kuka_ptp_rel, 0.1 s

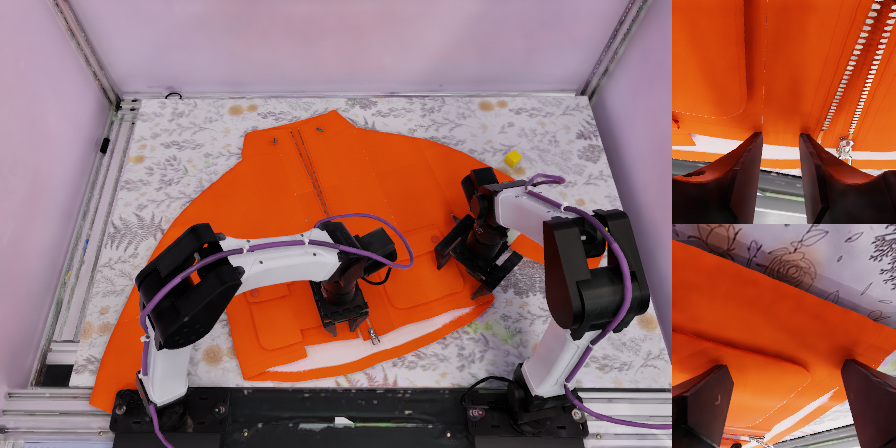R joints 11 101 56 -46 -2 55, 255 -222 22, -1 2 -100, -69 -72 -1, 81. L joints -58 111 74 -55 -3 -75, 154 9 34, 3 5 -100, 30 -95 -4, 27. Camera -173 0 971, 50 2 -86, 1 -100 -2

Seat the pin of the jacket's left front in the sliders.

R: PTP_REL {A1 -0.04, A2 -0.02, A3 -0.02, A4 0.00, A5 -0.02, A6 -0.05}
R: GRIP(80.4)
L: PTP_REL {A1 -4.46, A2 0.91, A3 0.94, A4 -0.40, A5 -6.98, A6 -4.38}
L: GRIP(29.0)
